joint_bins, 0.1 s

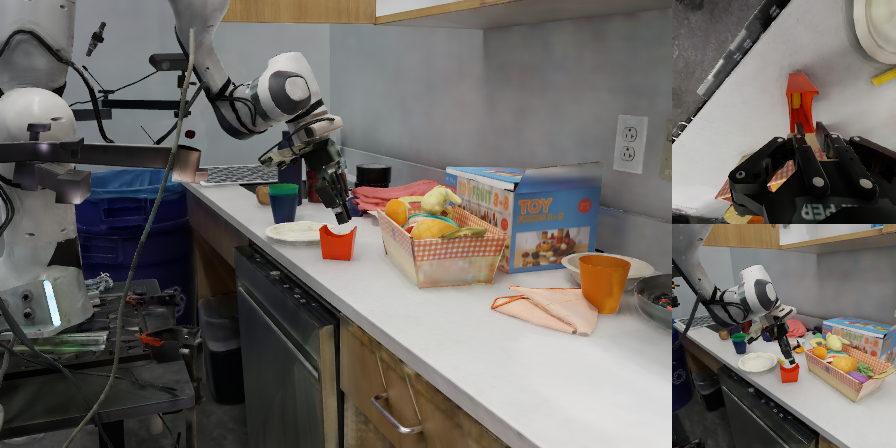R joints 14 9 -7 -135 -36 157 78, 566 47 91, 29 -21 -93, 64 76 2, 22. Camera 90 -1118 372, 36 91 -23, 93 -37 0

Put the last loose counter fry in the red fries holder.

130 132 129 136 138 121 136 63
